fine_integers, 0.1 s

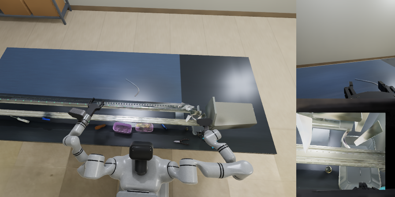R 296 -421 74, 34 -8 -94, 4 -99 10, 2. L 427 337 269, 93 -23 -27, -24 -97 2, 66. Camera -95 -34 1325, 47 2 -88, 5 -100 0
29606,-42076,7440,29991,909,5251,154,42698,33750,26882,23710,-2723,17902,6557

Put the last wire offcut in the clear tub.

31133,-42572,6039,30275,687,6627,0,42698,33750,26882,23710,-2723,17902,6560
